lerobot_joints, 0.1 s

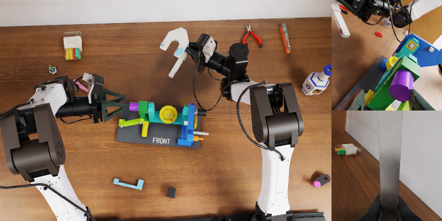R joints 7 137 79 55 -49 -17, 562 -59 130, 57 82 -3, 80 -55 24, 12. L joints 9 122 76 -61 81 79, 369 147 127, 12 -98 -14, -85 -18 49, 44. Camera 33 35 906, 36 -2 -93, -4 -100 1
{"right_j1.pos": 6.9, "right_j2.pos": 136.8, "right_j3.pos": 78.5, "right_j4.pos": 55.4, "right_j5.pos": -48.7, "right_j6.pos": -16.6, "right_grip.pos": 13, "left_j1.pos": 9.5, "left_j2.pos": 121.9, "left_j3.pos": 76.3, "left_j4.pos": -60.9, "left_j5.pos": 80.7, "left_j6.pos": 78.6, "left_grip.pos": 47}

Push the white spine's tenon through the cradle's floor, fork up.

{"right_j1.pos": 7.8, "right_j2.pos": 141.6, "right_j3.pos": 82.4, "right_j4.pos": 59.4, "right_j5.pos": -61.1, "right_j6.pos": -10.6, "right_grip.pos": 0, "left_j1.pos": 9.5, "left_j2.pos": 121.9, "left_j3.pos": 76.3, "left_j4.pos": -60.9, "left_j5.pos": 80.7, "left_j6.pos": 78.6, "left_grip.pos": 47}
